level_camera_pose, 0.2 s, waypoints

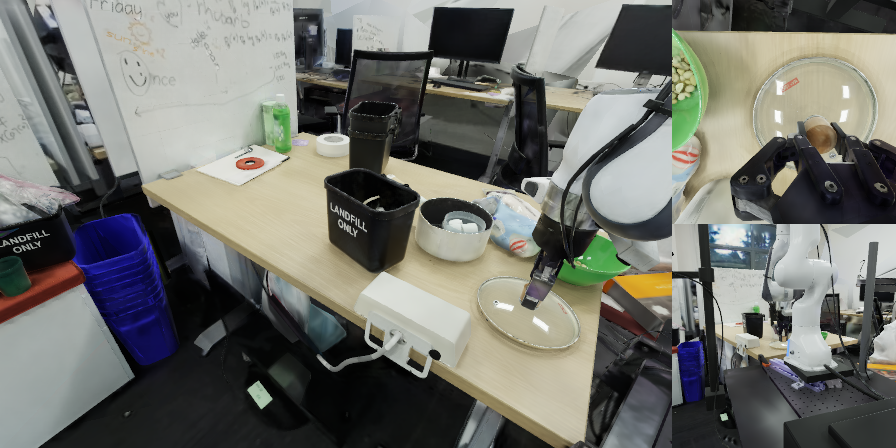R 359 412 415, 0 100 -1, -61 0 -79, 36. Camera 459, 1 54 84, 100 -2 0
R590603354500600499439500421036

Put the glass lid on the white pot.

R590590353500600499439500421000
